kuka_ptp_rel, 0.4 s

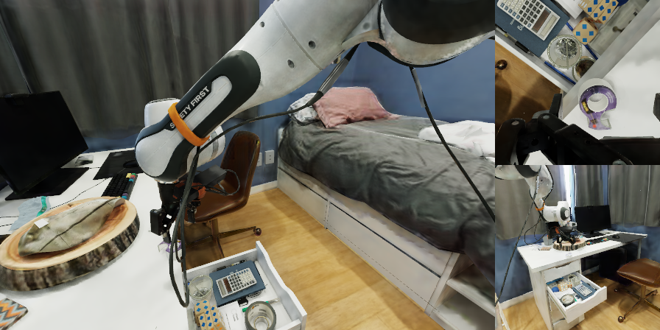R joints 25 43 9 -89 -7 132 2, 593 390 90, 0 2 -100, -60 80 2, 84. Camera 99 420 478, 83 -40 -39, -44 -90 -2

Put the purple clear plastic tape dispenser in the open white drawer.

PTP_REL {A1 0.45, A2 2.50, A3 0.11, A4 2.86, A5 -0.29, A6 -0.29, A7 0.36}
